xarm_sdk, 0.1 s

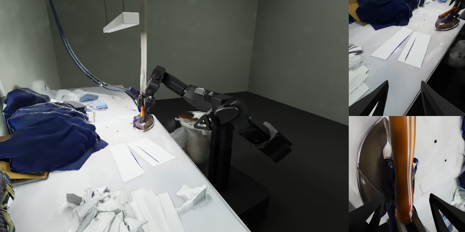R 472 -292 137, 40 -18 -90, 81 -39 44, 67. L 522 365 251, 38 -77 -51, -90 -44 0, 49. Base. Camera 1053 997 585, -51 -79 -34, -84 54 0
right.set_servo_cartesian([472.4, -291.9, 136.5, 153.7, -0.3, 64.7])
right.set_gripper_position(568)
left.set_servo_cartesian([521.7, 364.7, 251.2, -179.9, -59.5, -64.0])
left.set_gripper_position(421)
base.move(0.0, 0.0, 0.0)

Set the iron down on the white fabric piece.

right.set_servo_cartesian([476.0, -297.8, 108.3, 154.8, 1.0, 65.1])
right.set_gripper_position(569)
left.set_servo_cartesian([521.8, 364.7, 250.9, -180.1, -59.4, -63.9])
left.set_gripper_position(428)
